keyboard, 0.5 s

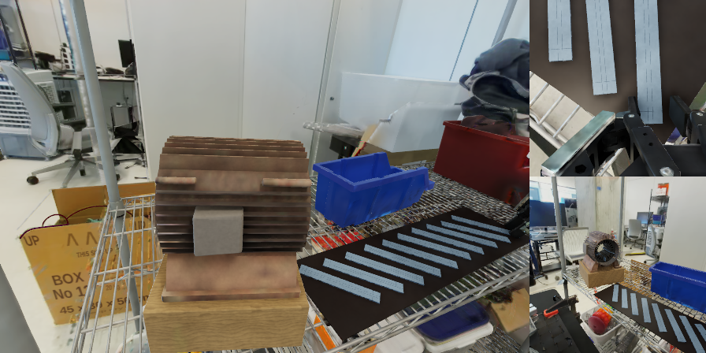R 656 348 539, -37 91 19, 46 0 89, 36. Camera 365, 3 42 91, 100 -7 0

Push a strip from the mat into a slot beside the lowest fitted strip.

> d5 r7 s3 i8 j16 x1
